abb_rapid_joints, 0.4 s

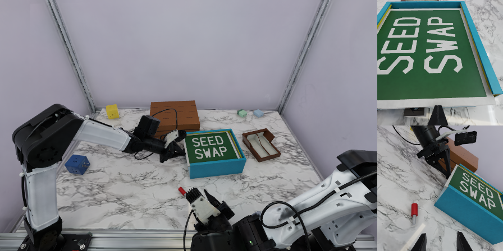R joints 100 97 47 -7 71 28, 100 -48 133, 90 34 -27, 43 -78 45, 29. L joints -38 112 62 12 38 25, 315 17 87, 11 -86 -50, -99 -13 1, 0. Camera -180 1 658, 76 -1 -64, 0 -100 1
T_ROB_R: MoveAbsJ [100.4,97.1,47.4,-7.2,70.6,27.6], vmax, fine, tool0;
T_ROB_R: g_MoveTo 29.0;
T_ROB_L: MoveAbsJ [-38.1,112.3,61.8,11.7,37.9,25.5], vmax, fine, tool0;
T_ROB_L: g_MoveTo 0.0;

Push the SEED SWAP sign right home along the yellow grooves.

T_ROB_R: MoveAbsJ [102.9,79.0,31.0,-4.0,68.5,41.6], vmax, fine, tool0;
T_ROB_R: g_MoveTo 29.6;
T_ROB_L: MoveAbsJ [-38.0,111.9,61.9,11.2,37.1,25.7], vmax, fine, tool0;
